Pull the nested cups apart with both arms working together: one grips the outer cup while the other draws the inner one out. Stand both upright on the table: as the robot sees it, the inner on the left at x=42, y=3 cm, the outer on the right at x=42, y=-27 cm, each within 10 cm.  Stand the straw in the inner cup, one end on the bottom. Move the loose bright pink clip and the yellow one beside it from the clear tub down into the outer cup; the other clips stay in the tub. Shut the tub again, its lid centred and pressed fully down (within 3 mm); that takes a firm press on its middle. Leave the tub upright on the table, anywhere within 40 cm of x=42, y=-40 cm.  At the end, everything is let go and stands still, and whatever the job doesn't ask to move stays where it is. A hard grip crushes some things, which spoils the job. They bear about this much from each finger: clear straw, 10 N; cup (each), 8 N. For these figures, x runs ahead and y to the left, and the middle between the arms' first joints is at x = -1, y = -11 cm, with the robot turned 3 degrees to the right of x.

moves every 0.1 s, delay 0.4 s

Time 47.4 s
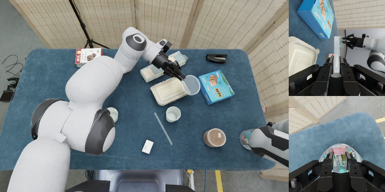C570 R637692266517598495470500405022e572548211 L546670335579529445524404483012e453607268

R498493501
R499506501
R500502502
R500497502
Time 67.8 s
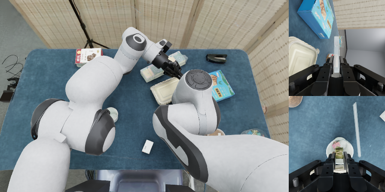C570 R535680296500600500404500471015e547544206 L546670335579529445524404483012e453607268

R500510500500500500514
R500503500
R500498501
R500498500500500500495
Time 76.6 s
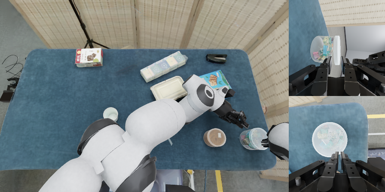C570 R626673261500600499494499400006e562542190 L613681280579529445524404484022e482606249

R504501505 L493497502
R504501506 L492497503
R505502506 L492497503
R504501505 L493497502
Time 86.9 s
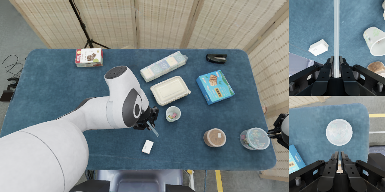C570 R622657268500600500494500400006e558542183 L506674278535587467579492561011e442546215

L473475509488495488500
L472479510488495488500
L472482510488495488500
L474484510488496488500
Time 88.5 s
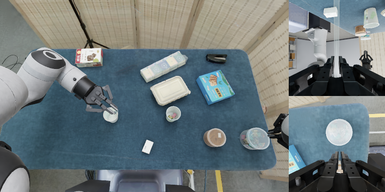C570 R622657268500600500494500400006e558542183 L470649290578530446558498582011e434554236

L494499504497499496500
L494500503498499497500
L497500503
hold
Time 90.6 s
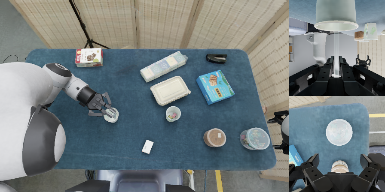C570 R622657268500600500494500400084e558542183 L466670291582521446555500583012e436568253

hold
hold
hold
hold
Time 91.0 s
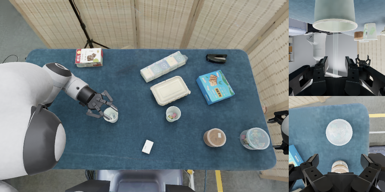C570 R622657268500600500494500400085e558542183 L465670292582521446555500584037e436569253

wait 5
L489494507
L477488514
L472479518
L477479515
L488486509
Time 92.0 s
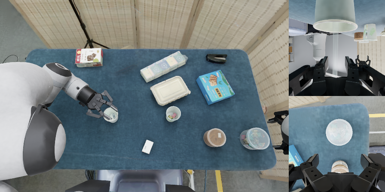C570 R622657268500600500494500400085e558542183 L465671292582522446555500584036e436569253

L493487506
L493486504
L493485504
L495488503
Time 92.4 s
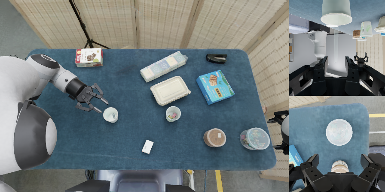C570 R622657268500600500494500400085e558542183 L455663298582522447555500584036e432568254

L497492502
L497493502
L497493502
L496492502
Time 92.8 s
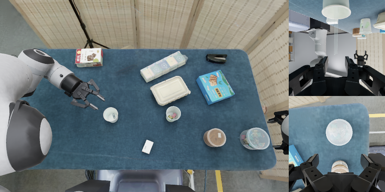C570 R622657268500600500494500400085e558542183 L453658300582522447555500584036e430567253

L497493502
L497495502
L498497501
hold
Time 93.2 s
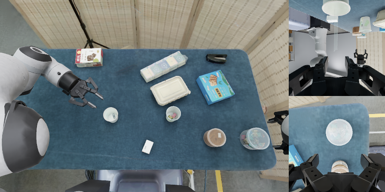C570 R622657268500600500494500400085e558542183 L452655300582522447555500584036e430567252

hold
hold
hold
hold
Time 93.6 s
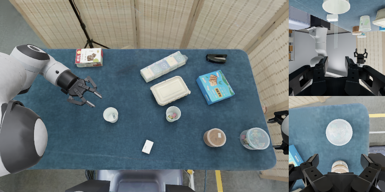C570 R622657268500600500494500400085e558542183 L451653301582522446555500584036e429566252

hold
hold
hold
hold
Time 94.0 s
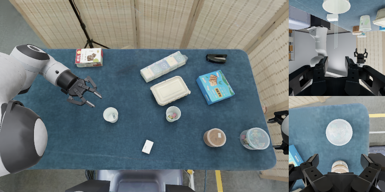C570 R622657268500600500494500400085e558542183 L451653301582522446555500584036e429566252

hold
hold
hold
hold
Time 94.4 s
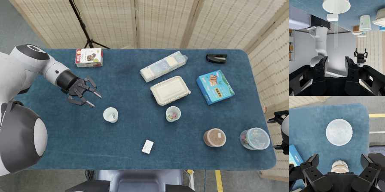C570 R622657268500600500494500400085e558542183 L451653301582521446555500584036e429566252

done
